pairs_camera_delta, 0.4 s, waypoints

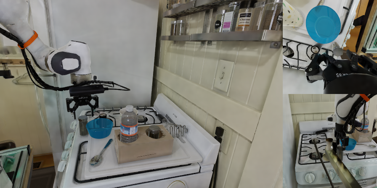R -280 111 757, -6 95 32, -88 10 -47, 75. Camera 492, 6 -94 -32

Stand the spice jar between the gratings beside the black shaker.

position x=+23 y=-115 z=-36 rotation rx=+0.0 ry=-0.4 rz=-0.1 grip=+12
